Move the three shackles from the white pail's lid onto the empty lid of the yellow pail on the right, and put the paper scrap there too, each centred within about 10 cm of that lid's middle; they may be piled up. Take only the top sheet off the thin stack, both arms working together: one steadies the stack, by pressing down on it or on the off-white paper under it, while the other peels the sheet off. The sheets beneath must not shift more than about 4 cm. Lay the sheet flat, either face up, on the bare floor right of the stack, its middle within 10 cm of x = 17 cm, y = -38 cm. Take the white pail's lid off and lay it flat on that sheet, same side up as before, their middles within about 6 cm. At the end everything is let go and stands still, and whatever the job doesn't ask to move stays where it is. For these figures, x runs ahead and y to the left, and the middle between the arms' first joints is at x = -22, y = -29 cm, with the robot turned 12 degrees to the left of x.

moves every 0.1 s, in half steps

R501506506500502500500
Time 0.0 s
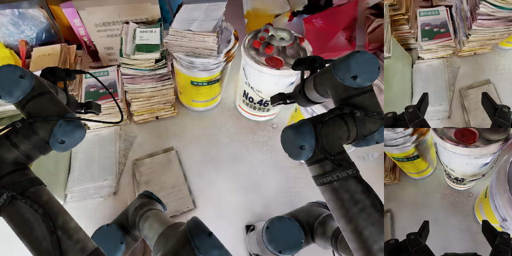C557 R574649372496589546600501505088 L405649363498589545600498507087

R500522525499508498500
R501546549497516495500
R501574574497526493500
R503598591498534491500
R505622602501540488500
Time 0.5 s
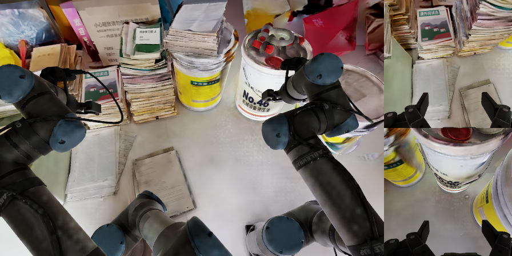C557 R575663386508589545599497488088 L405649363498589545600498507087

R506640604501544486500
R507654600506548485500
R511666591510550484500
R515670576515550481500
R519672558519550480500
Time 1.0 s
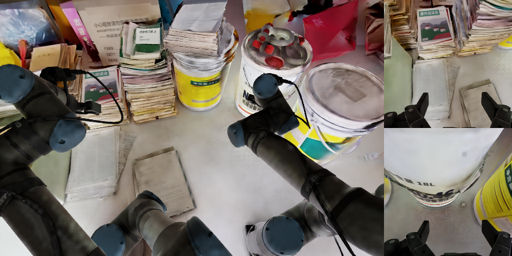C557 R577698407537583543586487451088 L405649363498589545600498507087

R523664540523546481500
R530654521527544480500
R534638506531538481500
R534620494533534481500
R534602486532528485500
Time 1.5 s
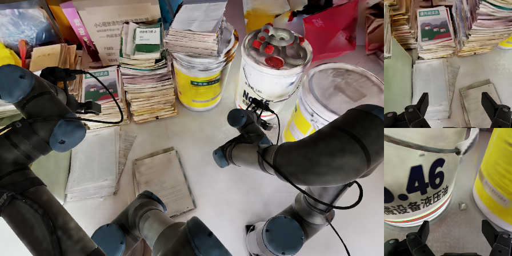C557 R584730410562565545564491424088 L405649363498589545600498507087

R534582479530524487500
R532564477528518488500
R526548477525514490500
R521534482518510492500
R513520489511506496500
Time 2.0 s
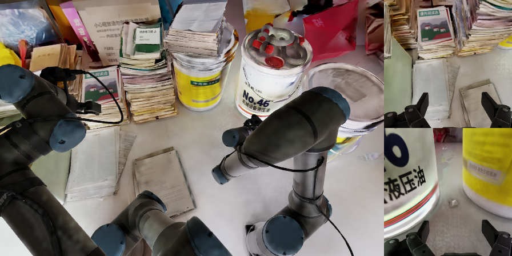C557 R590743406572551547554503416088 L405649363498589545600498507087

R506508493
R501502496
hold
hold
hold
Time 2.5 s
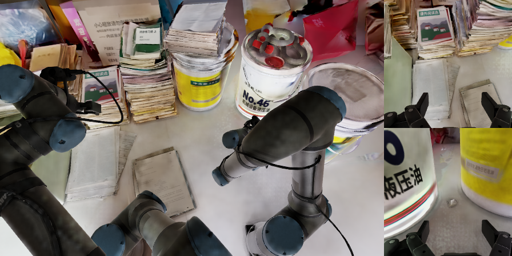C557 R590743405572550548553503415088 L405649363498589545600498507087

R504500501500500500460
R503500503500500500460
R505502503500500500460
R503502503500500500470
R505502505500500500486
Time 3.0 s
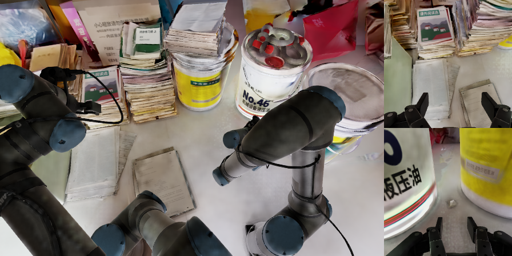C557 R591743406572550548553503415042 L405649363498589545600498507087

R505500505500500500494
R505500505
R503500505
R503502507
R501502506
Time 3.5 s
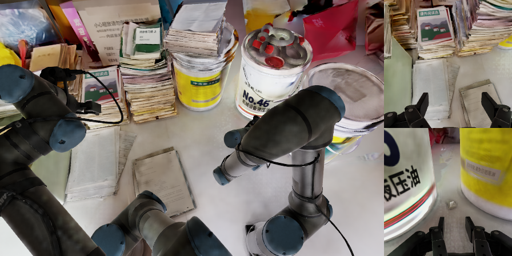C557 R592744406572550548553503416039 L405649363498589545600498507087

R501500504
R501500504
R503500505
R504502507
R504500507
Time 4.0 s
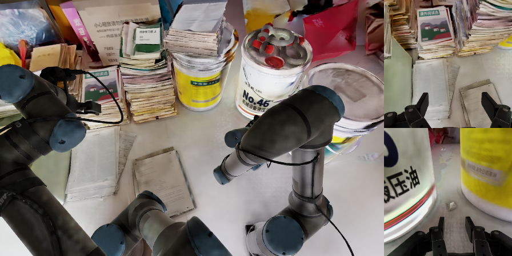C557 R593744407572550548553503416039 L405649363498589545600498507087

R503502507
R503500505
R503502505
R503500505500502500500
R501502506
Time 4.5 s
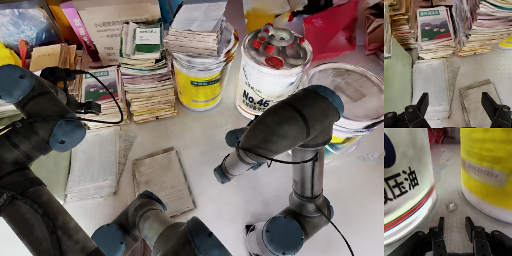C557 R594744407573550547553503415039 L405649363498589545600498507087

R501500504
R503500507
R503500505
R504500507
R503500505
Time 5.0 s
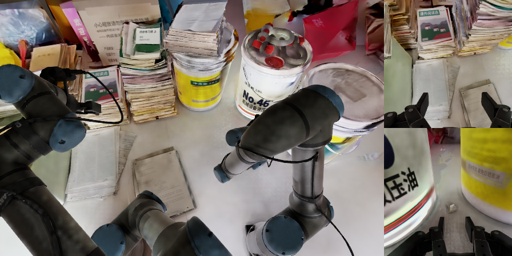C557 R595744408573550547553503415039 L405649363498589545600498507087

R504502507
R503502505
R504502507
R503500505
R503500505
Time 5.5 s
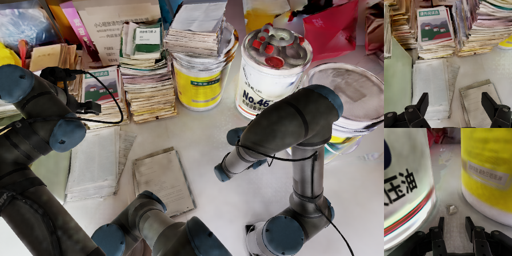C557 R596744409573550547553503415039 L405649363498589545600498507087

R501500504
R503502505
R503502507
R503502507
R503500507
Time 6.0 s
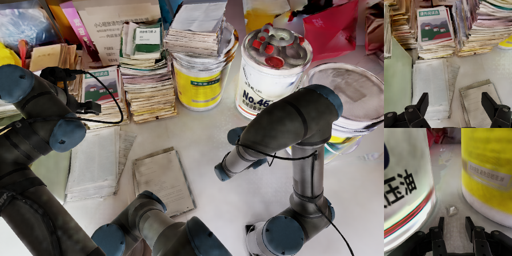C557 R597744409573550547553503415039 L405649363498589545600498507087

R503502505
R503502505
R503502507502502500500
R503500507
R503500505
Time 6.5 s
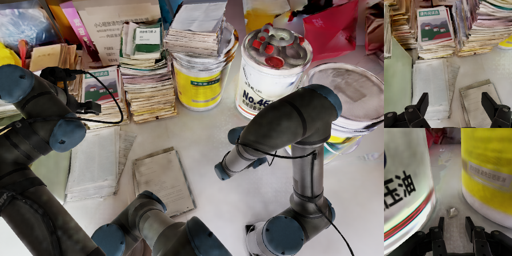C557 R598745410573550547552503415039 L405649363498589545600498507087

R503500505
R503502505
R503502507
R503502505
R503500507
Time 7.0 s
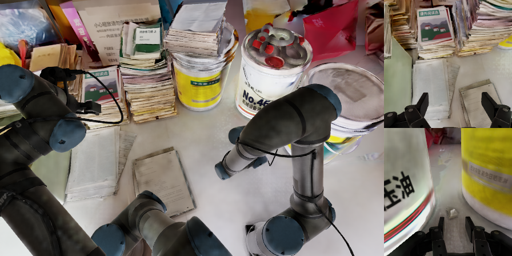C557 R599745411573549547552503415039 L405649363498589545600498507087

R505500505
R504500507
R505502505
R503502507
R501502504
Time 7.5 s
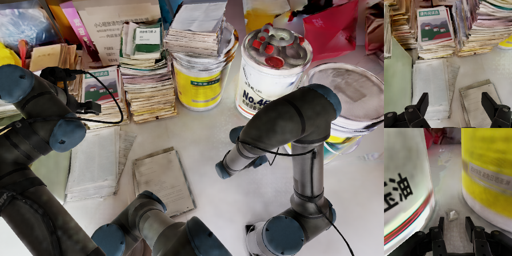C557 R600745411573549547552503415039 L405649363498589545600498507087

R501500506
R503502505
R503502505
R503502505
R503500507
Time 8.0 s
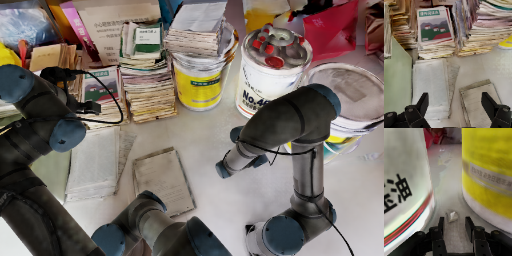C557 R601745412573549547552503415039 L405649363498589545600498507087

R504500507
R503502507
R503502507
R503502507
R503500505500502502500
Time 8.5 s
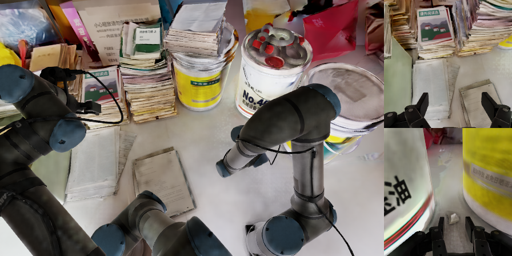C557 R602745413573550546552503415039 L405649363498589545600498507087

R503500505
R503500505
R503500507
R503502507
R503502507
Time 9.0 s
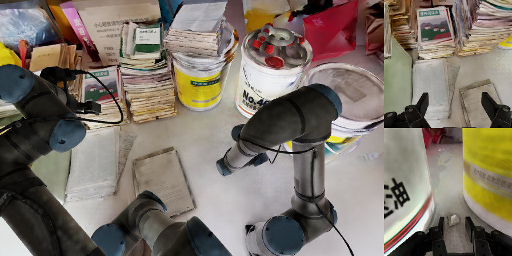C557 R602746413573550546551503414039 L405649363498589545600498507087

R503502505
R503500505
R505502505
R504502507
R503502505
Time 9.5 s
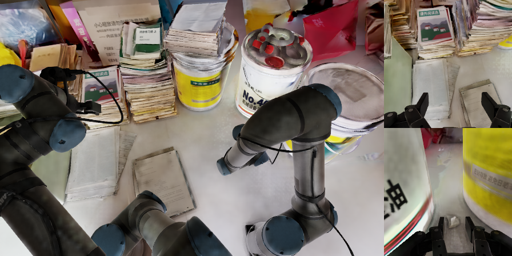C557 R604746414573550546551503414039 L405649363498589545600498507087

R501500504
R503500505
R503502507
R503502507
R503502507
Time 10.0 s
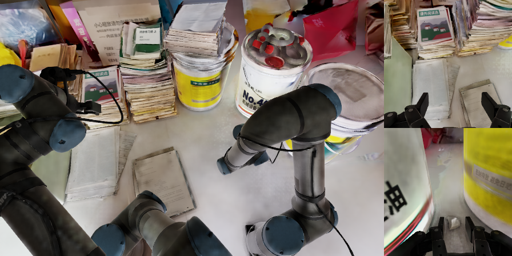C557 R604746415573550546551503414039 L405649363498589545600498507087

R505500505
R505500505
R503500505
R503502507
R501502506
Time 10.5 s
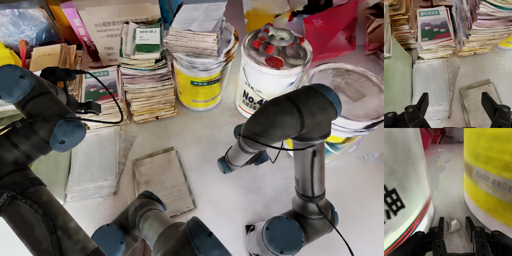C557 R605746415573550546551503414039 L405649363498589545600498507087

R503502505
R503500505
R504502507500502500500
R503502507
R503502505
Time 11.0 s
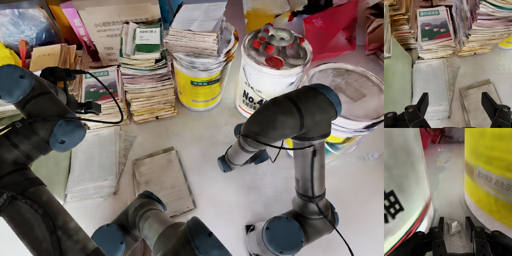C557 R606746416574550545551503414039 L405649363498589545600498507087

R505500505
R505500505
R504502507
R503502507
R503502507
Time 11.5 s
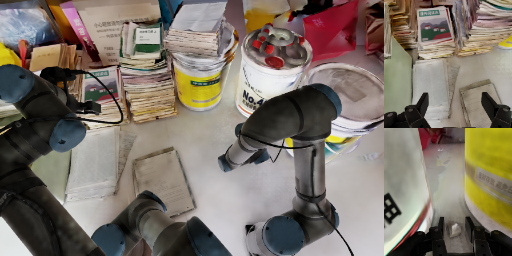C557 R607747417574550545551503414039 L405649363498589545600498507087

R501500504
R503502505
R503502505
R504502507
R503502507
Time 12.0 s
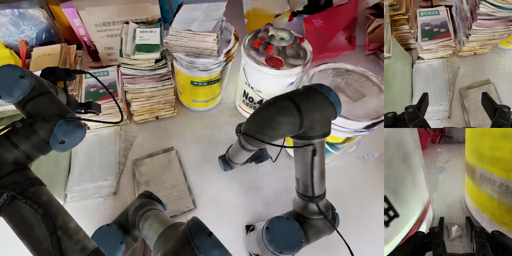C557 R608747417574550545551503414039 L405649363498589545600498507087

R503502507
R501502504
R503502505
R503502505
R503502507
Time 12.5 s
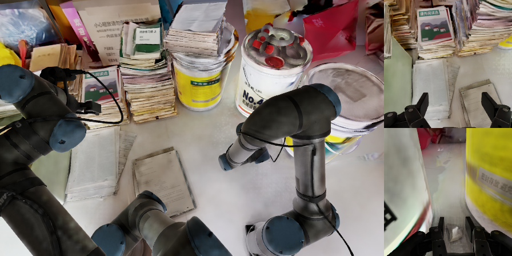C557 R609747418574550545551503414039 L405649363498589545600498507087

R503502505
R501504504
R500504502
R499504504
R499502504
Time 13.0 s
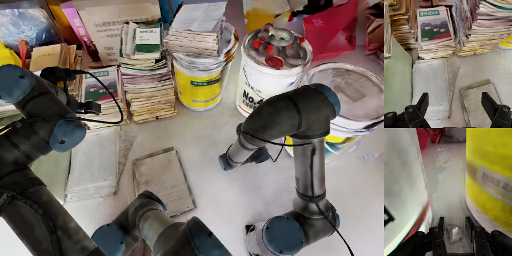C557 R609748418574550545550503414039 L405649363498589545600498507087

R499504504
R500504502
R500504502
R500502502
R500504502
R499504504
